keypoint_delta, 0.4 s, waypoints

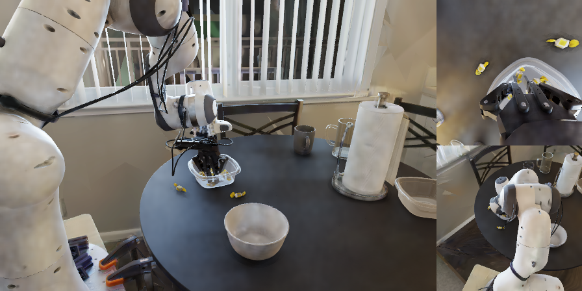R -18 520 913, 14 99 -9, -86 17 49, 24. Camera 541, 0 39 92, 100 0 0

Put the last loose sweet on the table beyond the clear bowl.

R498501496498500502506499499
